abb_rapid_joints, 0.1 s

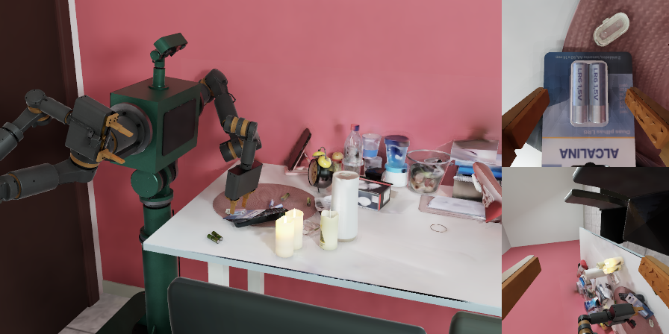R joints 158 12 110 145 108 -89 -32, 181 -499 368, 93 -2 -37, -37 0 -93, 72. L joints -140 -131 152 -64 -38 119 109, 322 -70 45, -19 3 -98, 23 97 -1, 58. Camera 954 -1676 814, -32 88 -34, 94 34 0
T_ROB_R: MoveAbsJ [158.3,12.4,110.1,145.2,107.7,-88.7,-32.4], vmax, fine, tool0;
T_ROB_R: g_MoveTo 72.0;
T_ROB_L: MoveAbsJ [-139.6,-131.3,152.3,-64.2,-37.7,119.2,108.7], vmax, fine, tool0;
T_ROB_L: g_MoveTo 57.7;

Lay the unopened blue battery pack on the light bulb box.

T_ROB_L: MoveAbsJ [-139.0,-131.1,152.5,-63.9,-37.5,118.6,109.0], vmax, fine, tool0;
T_ROB_L: g_MoveTo 56.3;
